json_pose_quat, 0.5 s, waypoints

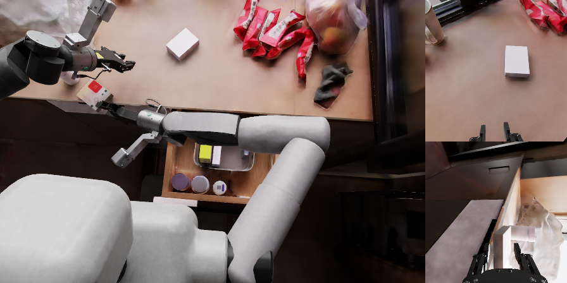R 345 178 25, 28 91 -30, 19 25 95, 41. L 488 123 68, 47 -32 -82, -58 -81 -1, 32. Camera 108 -161 759, 22 2 -98, 7 -100 0
{"right": {"position": [0.345, 0.178, 0.025], "rotation": [0.058, 0.162, 0.789, 0.589], "gripper": 0.041}, "left": {"position": [0.488, 0.123, 0.068], "rotation": [0.085, 0.909, -0.293, 0.284], "gripper": 0.032}}

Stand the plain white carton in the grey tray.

{"left": {"position": [0.609, -0.034, 0.092], "rotation": [0.115, 0.882, -0.319, 0.327], "gripper": 0.030}}
